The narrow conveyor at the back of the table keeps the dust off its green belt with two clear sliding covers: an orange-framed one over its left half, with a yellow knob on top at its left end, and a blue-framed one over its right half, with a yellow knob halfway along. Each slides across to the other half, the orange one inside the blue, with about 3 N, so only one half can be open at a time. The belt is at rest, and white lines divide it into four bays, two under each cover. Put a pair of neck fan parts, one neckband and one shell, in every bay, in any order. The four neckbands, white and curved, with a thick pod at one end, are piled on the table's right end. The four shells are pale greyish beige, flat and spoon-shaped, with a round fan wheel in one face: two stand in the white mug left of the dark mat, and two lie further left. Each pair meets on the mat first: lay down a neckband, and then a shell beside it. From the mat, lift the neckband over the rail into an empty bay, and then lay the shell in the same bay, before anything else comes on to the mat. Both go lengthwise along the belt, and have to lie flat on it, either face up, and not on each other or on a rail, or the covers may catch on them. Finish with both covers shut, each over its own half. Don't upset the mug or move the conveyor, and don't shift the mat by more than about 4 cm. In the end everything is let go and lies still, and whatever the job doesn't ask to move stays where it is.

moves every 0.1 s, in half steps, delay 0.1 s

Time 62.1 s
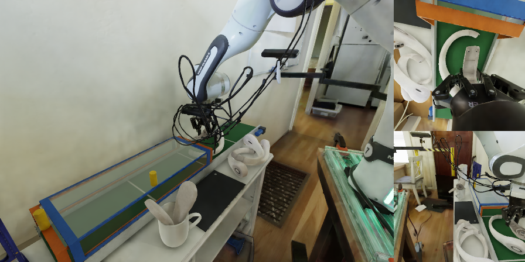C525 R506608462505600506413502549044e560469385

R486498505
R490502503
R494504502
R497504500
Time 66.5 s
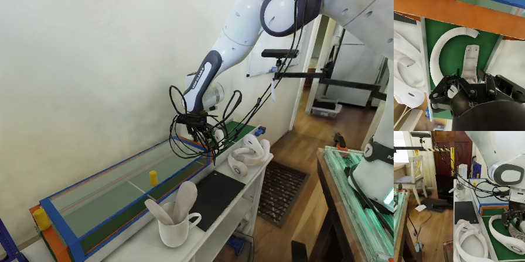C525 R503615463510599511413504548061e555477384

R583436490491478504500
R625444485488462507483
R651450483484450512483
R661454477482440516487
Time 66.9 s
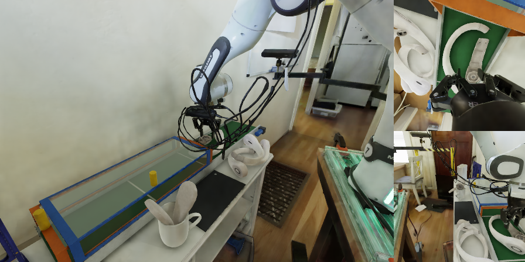C525 R514607463508599510408504538052e561467384

R662454472483436521500
R658454472485432524500
R654454470487432525500
R652456472489432526500
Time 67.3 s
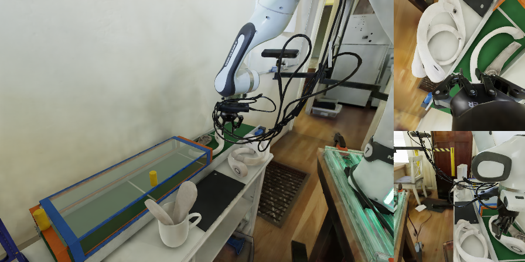C525 R541603461497600501400497503044e580453392

R652458474492434526500
R643464479495444524500
R634472481499452521500
R599490482501466517500
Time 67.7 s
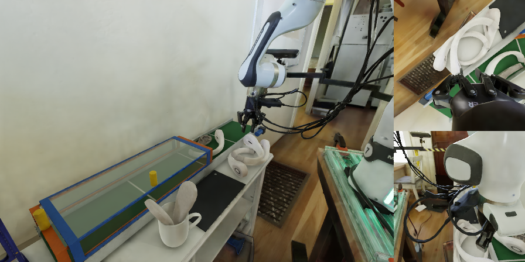C525 R562599458489599495404488476044e596445395

R569508482500478513500
R531524491500488510500
R507536500502494506500
R496532508502498506500
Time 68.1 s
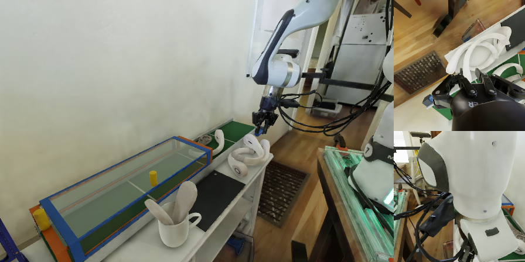C525 R574600455484599493408483465044e604443395

R493526510
R495518514
R498512517
R499510518
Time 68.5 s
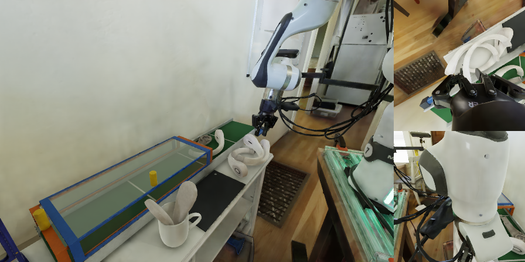C525 R573602454484598493408483464044e604444397

R499508518
R499510518
R498508514
R496506511
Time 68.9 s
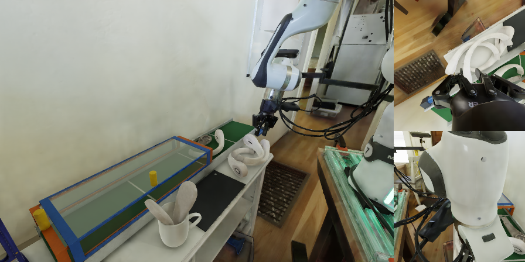C525 R574603455483598493408481465044e604445398

R496504505
R496502501
hold
hold
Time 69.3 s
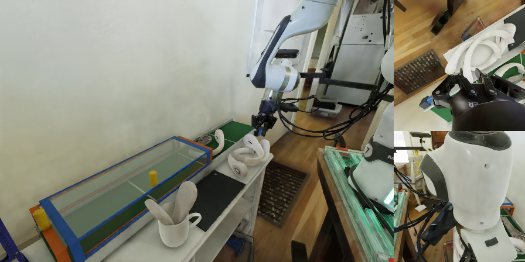C525 R573604456482598493408481465044e604446399

hold
R502496499
R502496499
R502496499
R502496499
R502496499
R502496499
R495522504500498500500
R487548510
R483570508501496502500
R479588506
R482586503
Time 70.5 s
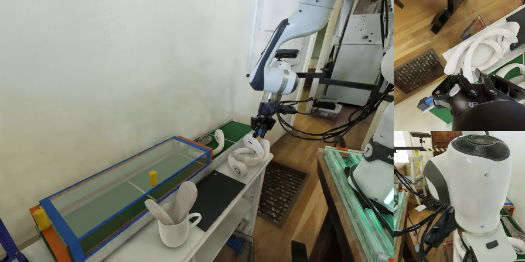C525 R572607457482598494409481464044e603448402

R485576504
R491552504
R492530503
R494516502
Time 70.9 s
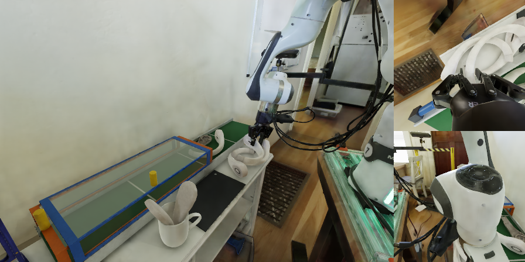C525 R571617456482598494409481463044e601455408

R496508501
R496506501
R496506498
R496506498500500503460
